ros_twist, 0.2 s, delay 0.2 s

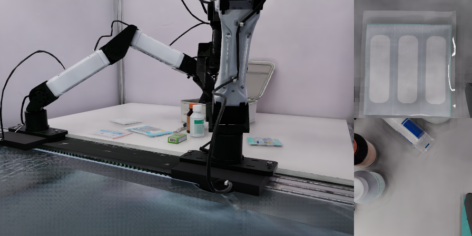R 275 -189 181, 71 31 -63, 40 -92 0, 86. L 507 -114 50, 78 -25 -58, -31 -95 -2, 85. Camera -570 -490 237, 87 46 -19, 47 -88 0

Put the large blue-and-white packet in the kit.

right_twist: {linear: {x: 0.000, y: 0.000, z: 0.000}, angular: {x: 0.00, y: 0.00, z: 0.00}}
right_gripper: {position: 0.086}
left_twist: {linear: {x: -0.002, y: 0.001, z: 0.003}, angular: {x: 0.00, y: 0.00, z: 0.00}}
left_gripper: {position: 0.086}
